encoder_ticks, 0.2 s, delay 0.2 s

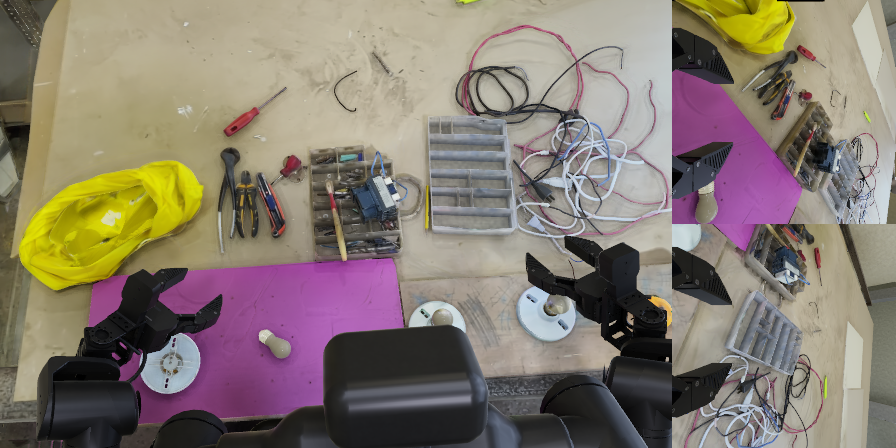R joints 35 -12 -41 -154 -12 61 46, 348 -349 172, 76 27 -59, 34 -94 0, 76. L joints 38 32 35 -147 12 51 -50, 337 286 143, 60 -44 -67, -65 -76 -8, 76. Camera -2 58 1188, 39 -2 -92, -8 -100 -1
2448,1911,1581,293,1913,2743,2571,76,2486,2411,2444,373,2184,2623,1483,76

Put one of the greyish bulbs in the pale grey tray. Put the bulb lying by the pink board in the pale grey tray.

2530,1891,1518,310,1839,2671,2580,76,2514,2536,2401,399,2154,2542,1413,76
